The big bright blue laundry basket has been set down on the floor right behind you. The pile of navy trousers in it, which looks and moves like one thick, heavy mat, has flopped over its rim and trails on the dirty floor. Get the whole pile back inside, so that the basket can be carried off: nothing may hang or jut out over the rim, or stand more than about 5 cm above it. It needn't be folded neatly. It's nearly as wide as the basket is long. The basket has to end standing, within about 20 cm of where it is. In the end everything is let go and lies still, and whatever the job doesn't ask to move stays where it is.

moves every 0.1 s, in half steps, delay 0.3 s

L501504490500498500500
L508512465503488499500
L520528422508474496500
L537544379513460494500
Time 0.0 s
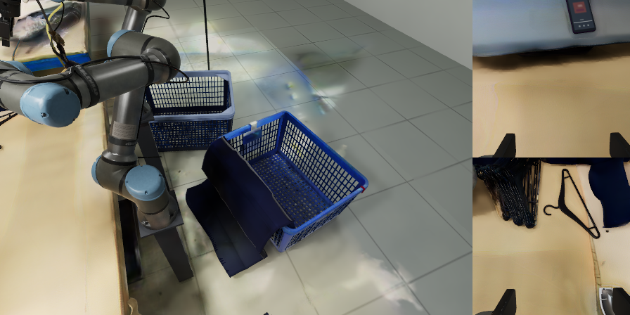C550 R277624496455587482461499592087 L347626321455588483466501594087

L559562340515448493500
L585580313517436493500
L621600294520426492500
L659618288523416493500
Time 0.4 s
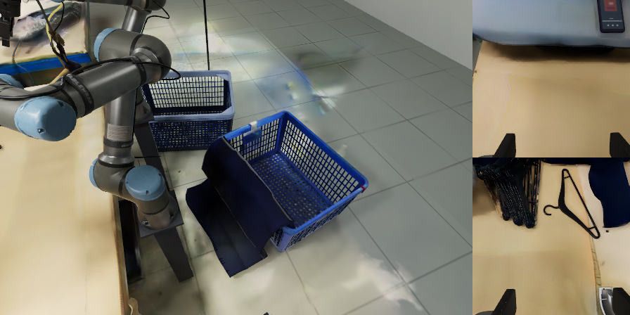C550 R277624496455587482461499592087 L352632303462590479447497585087

L700634291526408492500
L641592371516438495500
L668602384516436495500
L713626391518424496500
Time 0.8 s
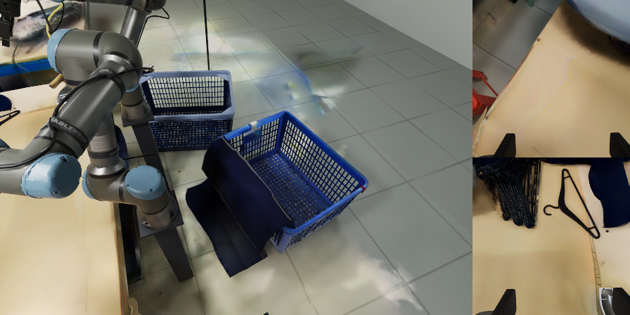C550 R277624496455587482461499592087 L378652265478595476412491547087

L694614403518432496500
L707622433518430496500
L744642459520420496500
L723630466518426498500
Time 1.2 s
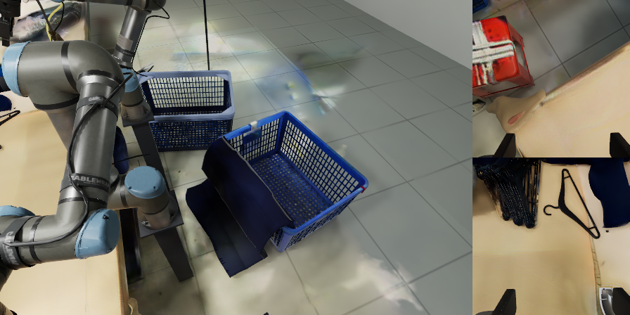C550 R277624496455587482461499592087 L414673244491598481400491503087

L723634504518426498500
L743650536518420496500
L718638536518428496500
L703636569518430498500
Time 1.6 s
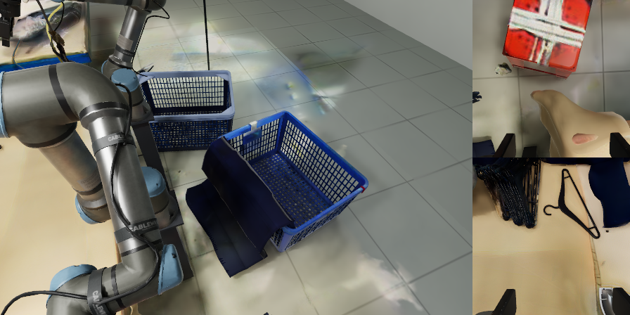C550 R277624496455587482461499592087 L447692239499599488407494464087

L707648606520422498500
L686634599518430498500
L658628619518434498500
L649636646518430498500
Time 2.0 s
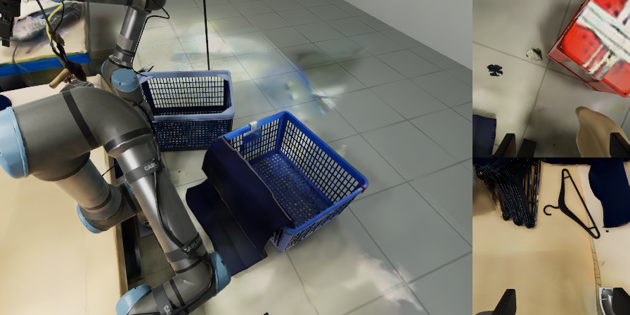C550 R277624496455587482461499592087 L491721251504600501437503422087

L634622634515438499500
L601614638515442499500
L588614652515440499500
L602650708522420499500
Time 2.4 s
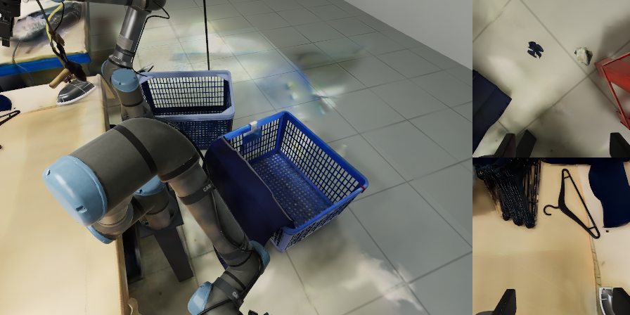C550 R277624496455587482461499592087 L520745276502599514476514404087

L568628690519432500500
L541608664516442501500
L522586634513454500500
L509564598510466501500
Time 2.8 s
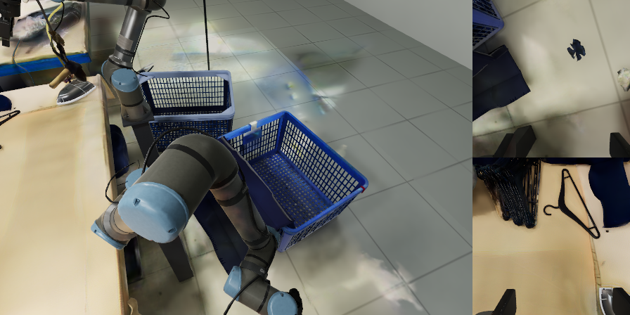C550 R277624496455587482461499592087 L534766305495597524514524404087

L503538560506480500500
L499516527504490501500
L501504509
hold
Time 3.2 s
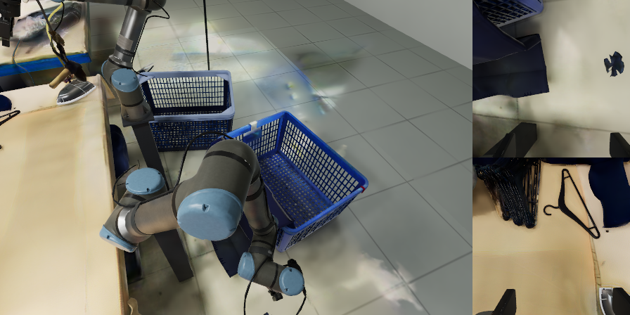C550 R277624496455587482461499592087 L537779324488595528536531412087

hold
hold
hold
L502506501
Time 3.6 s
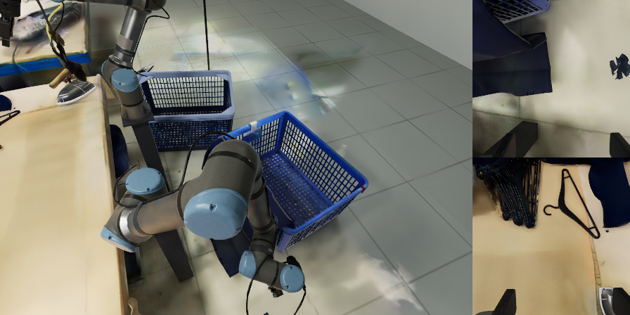C550 R277624496455587482461499592087 L537779325488595529537531413087

L508522501505500504500
L516544501511498506500
L522570503518498510500
L523594506523498512500
L525618506527500513500
L522636510533500514500
L515652511537502515500
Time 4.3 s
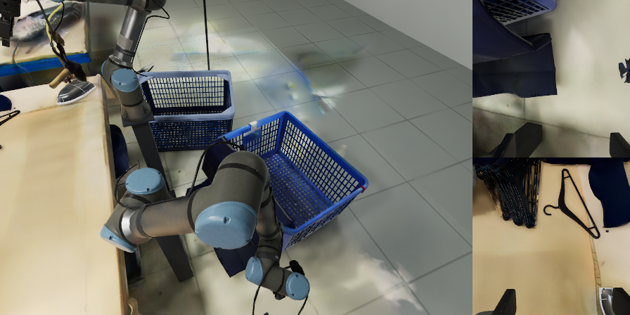C550 R277624496455587482461499592087 L541790326482591537536541416087

L503664516540502514500
L492674518542506514500
L477680524542508512500
L463680528545512511500
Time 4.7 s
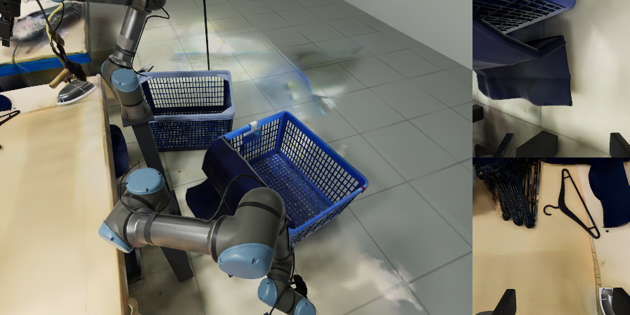C550 R277624496455587482461499592087 L545816328475579556531562428087

L448676535544514509500
L436666539542518508500
L428656543538520507500
L421640545534520505500
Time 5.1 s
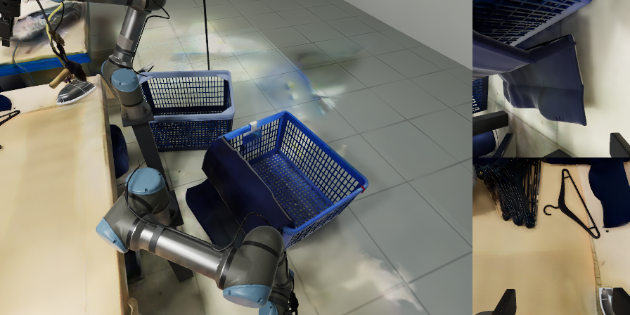C550 R277624496455587482461499592087 L539848333475559577522581446087

L421624547530520504500
L423606548528520505500
L430586544524518504500
L439568536518516502500
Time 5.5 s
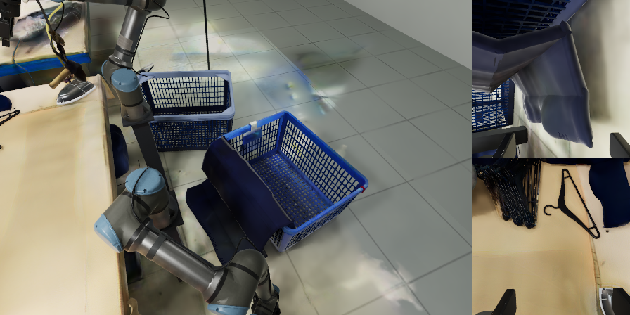C550 R277624496455587482461499592087 L526874342483539590514592463087

L452548528513512500500
L471528518508508501500
L487512508
L496502501
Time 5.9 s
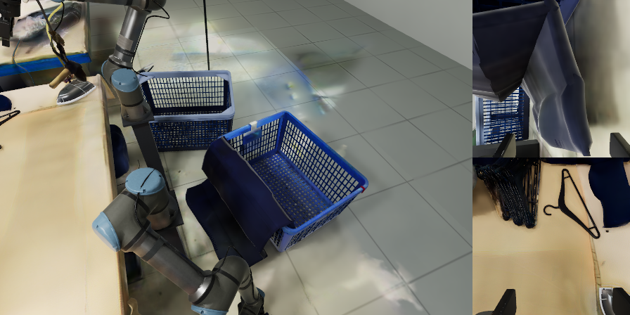C550 R277624496455587482461499592087 L515888349492527596509596473087

hold
hold
hold
hold
